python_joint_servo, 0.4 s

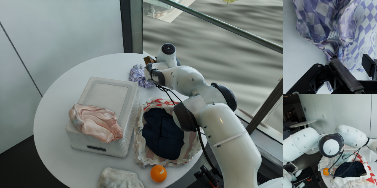R joints -9 72 -15 -53 14 151 82, 846 -269 44, 41 -19 -89, 88 -19 44, 48. Camera 60 336 969, 56 -33 -76, -51 -86 0
arm.servo_j([-0.152, 1.257, -0.258, -0.931, 0.252, 2.637, 1.434])
arm.gripper.move(0.048)

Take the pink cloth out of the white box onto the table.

arm.servo_j([-0.146, 1.224, -0.262, -0.961, 0.251, 2.637, 1.431])
